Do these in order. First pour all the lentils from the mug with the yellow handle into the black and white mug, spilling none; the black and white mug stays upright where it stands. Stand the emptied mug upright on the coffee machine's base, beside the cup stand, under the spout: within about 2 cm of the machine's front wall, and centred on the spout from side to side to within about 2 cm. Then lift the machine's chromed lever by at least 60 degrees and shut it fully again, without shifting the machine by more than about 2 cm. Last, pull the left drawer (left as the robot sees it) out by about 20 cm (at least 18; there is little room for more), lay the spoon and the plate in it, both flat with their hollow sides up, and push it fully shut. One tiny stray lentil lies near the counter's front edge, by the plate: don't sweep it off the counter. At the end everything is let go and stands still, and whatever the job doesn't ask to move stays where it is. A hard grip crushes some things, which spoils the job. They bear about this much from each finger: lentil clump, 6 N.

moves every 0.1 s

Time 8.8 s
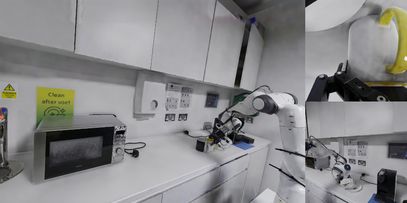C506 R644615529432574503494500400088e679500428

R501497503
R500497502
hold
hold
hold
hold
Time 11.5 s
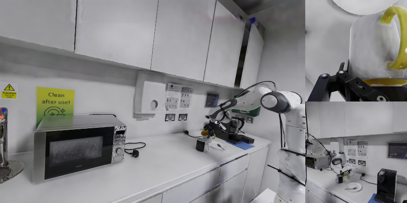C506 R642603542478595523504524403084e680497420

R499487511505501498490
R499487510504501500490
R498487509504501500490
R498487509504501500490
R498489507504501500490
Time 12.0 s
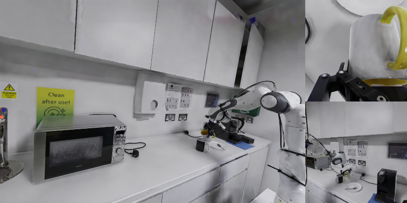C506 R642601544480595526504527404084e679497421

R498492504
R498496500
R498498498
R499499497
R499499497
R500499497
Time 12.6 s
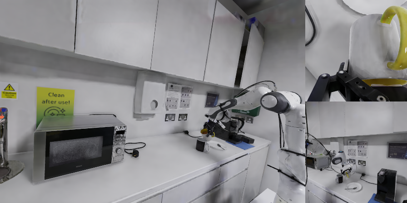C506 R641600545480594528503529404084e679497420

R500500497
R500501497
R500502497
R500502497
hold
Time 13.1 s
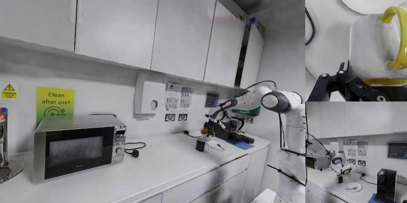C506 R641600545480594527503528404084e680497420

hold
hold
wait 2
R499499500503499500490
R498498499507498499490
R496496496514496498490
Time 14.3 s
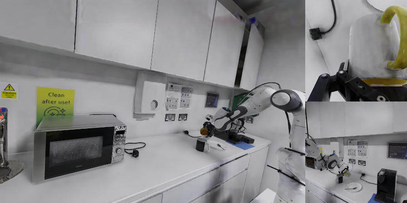C506 R638597543482582555515558420084e688495416

R501496494511497498490
R505496499509499498490
R508496502508500498490
R508496504507500498490
R508497507507501497490
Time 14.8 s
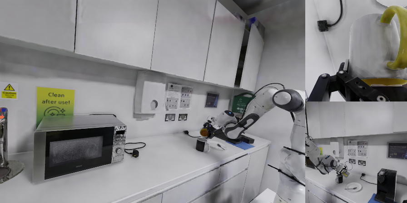C506 R636597538480575563519566428084e691494415

R508495510507502497490
R507494514508502496490
R507493516508502496490
R507493518509502496490
R506493519510502495490
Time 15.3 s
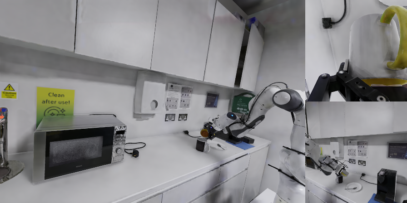C506 R636596535479570568522571433084e692494415

R505492519513502494490
R504491521516502493490
R501488520521502492490
R498486518524501491490
R495483515524501491490
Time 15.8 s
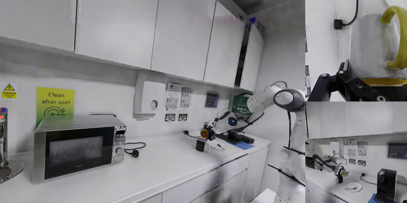C506 R635596536482559579530580447084e691494414

R496482511523501491490
R500482507522502490490
R502483505521502490490
R504483503520502489490
R504483503520502489490
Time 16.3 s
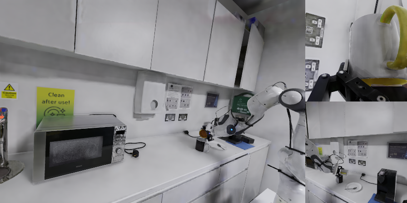C506 R632593536487542590538586466084e692493412

R505484503519502489490
R505484504518502488490
R506484504517502488490
R506484504517502488490
R507483505518502488490
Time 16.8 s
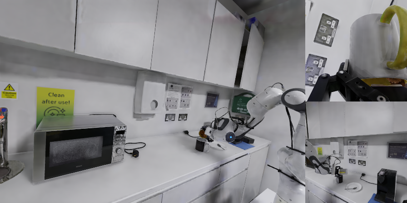C506 R631592534489529595545587479084e692493411

R507484504518503487490
R506484504518503487490
R505486504517503487490
R505487505517503487490
R505489505517503486490
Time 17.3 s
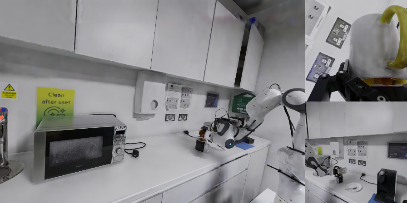C506 R630589532491512599553584495084e690493410

R505490506517503486490
R504491505517503486490
R503492505518503486490
R503492504519503485490
R502493503519504485490
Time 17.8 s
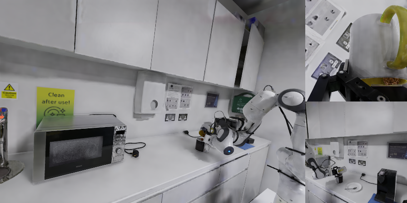C506 R629586531491496600562578509084e684494412

R502494502520504484490
R502495502519504485490
R503496502517504486490
R504497504513504488490
R505496505510504491490
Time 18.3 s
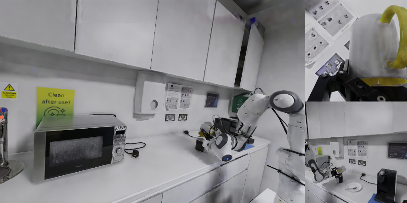C506 R628586529490482598569570520084e676496414

R506495506507504492490
R507494506506504493490
R507493506506504494490
R507493506506504494490
R507497508501503497490
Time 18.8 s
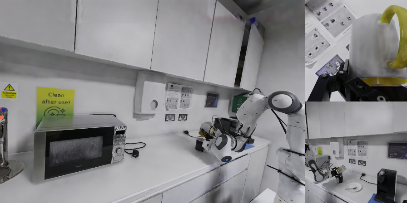C506 R628585529490478597572566522084e675497414

R507501509495502501490
R508503512487501507490
R510504514479501513490
R513501516472501519490
R516497517467501524490
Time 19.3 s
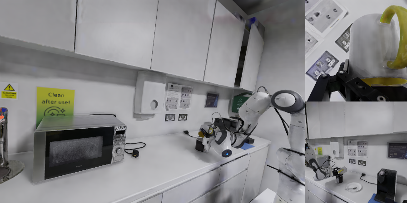C506 R630589534492498600566575507084e680495413

R518495517464502526490
R518493516464502527490
R516493515464503527490
R513494516465503526490
R508496514470503522490
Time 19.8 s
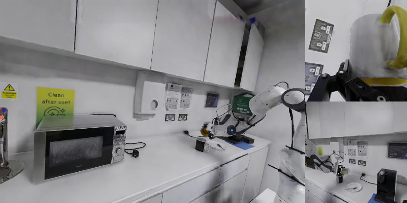C506 R637589540489540591541585468084e694493411

R504496514475503518490
R500499511482502512490
R496501510487501508490
R494502507492500505490
R493501505495500503490
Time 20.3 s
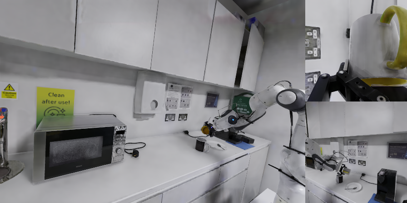C506 R639588542486554583530582451084e693494413

R494500504497500502490
R495499503497500502490
R496497502498499502490
R497497503
R499498502
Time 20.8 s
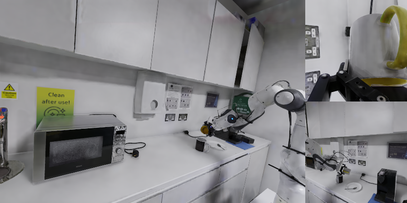C506 R638588543485556581529581450084e692494414

hold
hold
hold
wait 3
R506498500498503503490
R513496501497505505490
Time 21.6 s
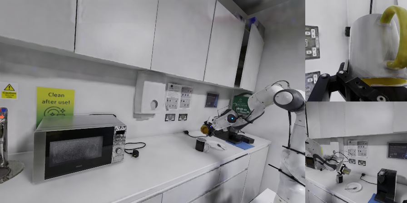C506 R638588544484557581527581448084e692494414

R528493501494511509490
R540490502492514512490
R551488500490518516490
R558488496490520518490
R561489493490521519490
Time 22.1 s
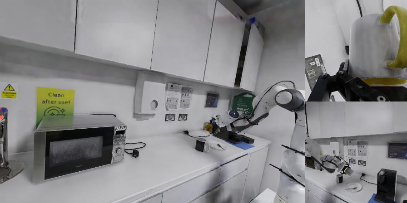C506 R654584548491563577498577437084e696494413

R560491490489521520490
R559494489489520521490
R557497489489520521490
R555501489490519522490
R552504489490518523490
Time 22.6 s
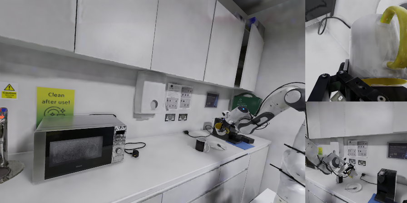C506 R679580551496569572458564436084e706493408

R550508489490518524490
R548510489490517525490
R546511489490517526490
R545511489491516527490
R543511489491516527490
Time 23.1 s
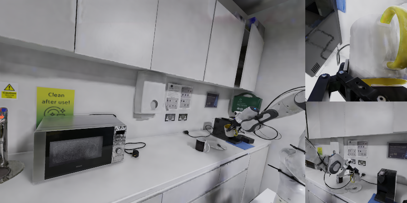C506 R702581552495572569428545447084e717495406

R542510490492515528490
R541508492493515528490
R540506495494515528490
R532505497495512525490
R523504498496510523490
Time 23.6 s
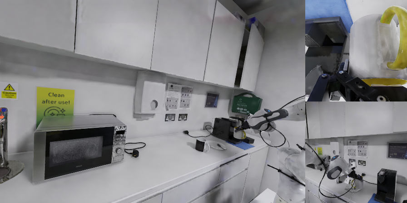C506 R726583551489573567406514469084e733501401

R509504500497505517490
R498503501497502513490
R490503501497500509490
R486503501497499506490
R485503501497498504490
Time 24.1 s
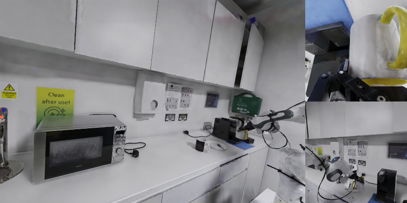C506 R731583550484572567403503474084e739504399

R485503501498498503490
R486503501498498503490
R486503501498498503490
R489503501498499503490
R493502501
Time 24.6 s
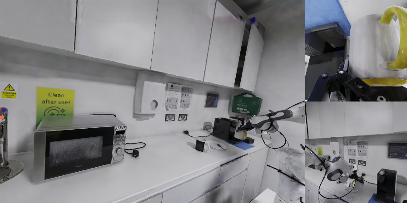C506 R728583550482573566404501473084e740504400

R497501501
R500500500
hold
hold
hold
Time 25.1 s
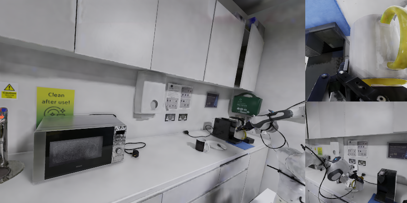C506 R727583551481573566404499473084e741505400

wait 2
R507504506
R513507512
R521512522
R526515529
R526515532
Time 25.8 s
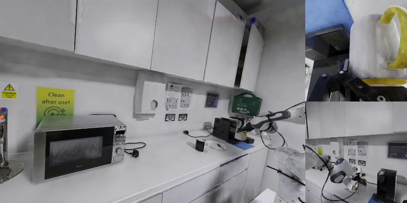C506 R734588556482574565403499475084e743507406

R527515534
R528514535501497499490
R530514536502497499490
R523508528502497499490
R523509530502497499490
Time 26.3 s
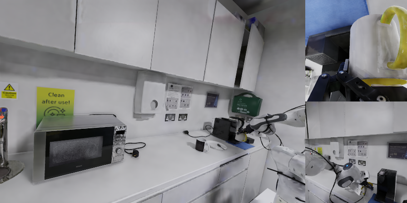C506 R743595566481574564403497475084e749514417

R525509532502498498490
R529511537502498497490
R523506530502498497490
R519506534503498497490
R516506537503498497490
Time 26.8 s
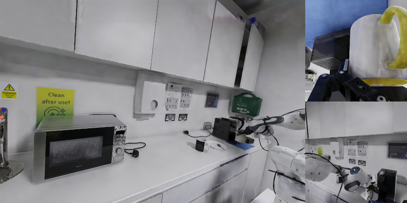C506 R750601576481574564403496475084e753522426

R514502532503498496490
R508501533503498496490
R505499531502498496490
R504497529502498496490
R504494523502498496490
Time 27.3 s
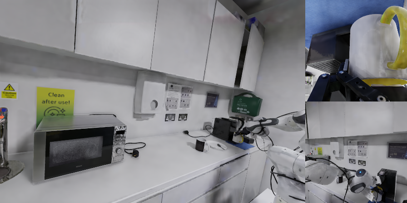C506 R750606586480574564403496474084e753529434

R504492520503499496490
R505492517503499496490
R505492515503499496490
R504491514502500496490
R505490511502500496490
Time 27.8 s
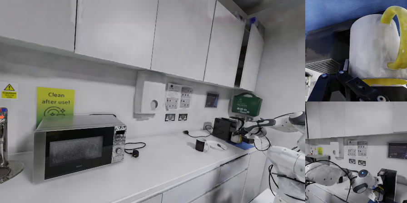C506 R749608590479574564404495474084e753532439

R504489511502500496490
R504489511502500496490
R504490511502500496490
R504490510502500496490
R505490508502500496490
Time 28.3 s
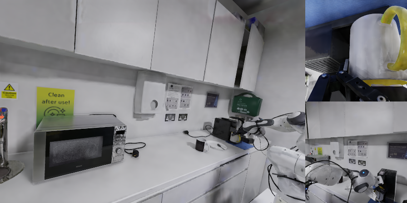C506 R748608593479574564404496473084e752533441

R505491506502500497490
R506491505502500497490
R506491504502501497490
R506491504502501497490
R505491504502501497490
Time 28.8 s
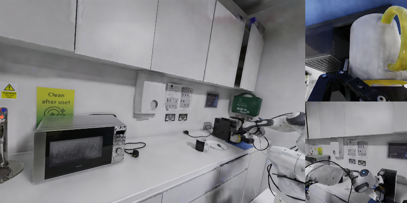C506 R749608593480574564404498473084e752533441

R504491503
R502493502
R501495501
R500496500
R500498499
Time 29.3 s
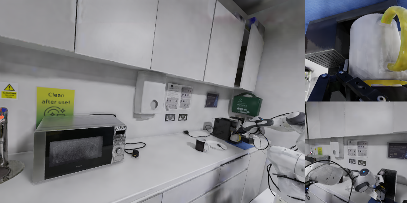C506 R749606595481573566404499473084e751533441

R500498498
R500499498
R500499497
R500500497
R500500497
R499501497
R499501497
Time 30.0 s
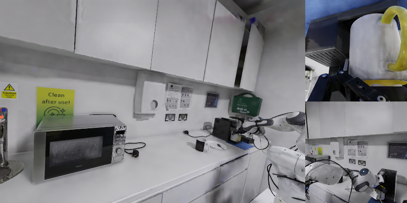C506 R750606595482573566404500474084e751533441

R499501498
hold
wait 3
R499503502
R498507503
R498509505
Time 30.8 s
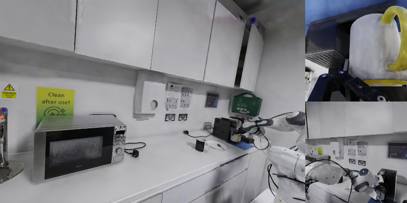C506 R750607594482574565404500474084e751532441

R497510507
R497508507
R498506508
R499505507
R499505507
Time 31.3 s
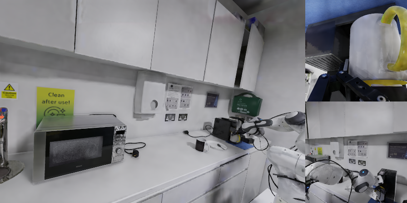C506 R749608594483574565403501474084e750533442

R499504507501499501514
R499504507
R499504506
R499504506
R500501501
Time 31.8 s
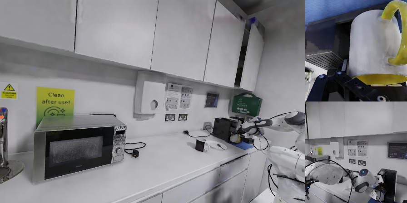C506 R749608595483573566403501474088e750533442

R501496495
R502491490
R503487485
R505480476
R506474467499498501500
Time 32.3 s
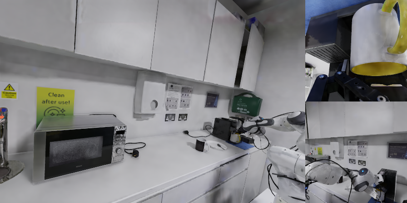C506 R750603594482571568403500475088e752532439

R508464465503495503488
R508457465506491504488
R506457472511488506490
R501459480514485509500
R496462489518484511500
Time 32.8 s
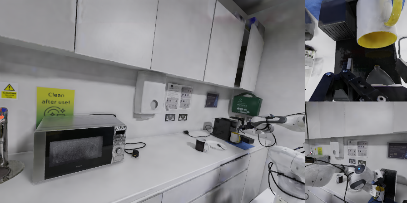C506 R755585586474562574405498467076e760532426

R494462495521483512500
R493461498523484513500
R495458499524484513500
R496456501525486512500
R497454502525487512500
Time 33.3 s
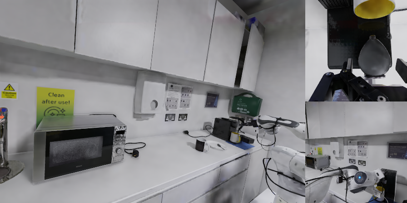C506 R754571587456539581411498454076e770549420

R491463509521489510500
R487473514517490508500
R486482515512492505500
R485489516509494503500
R486492514506495502500
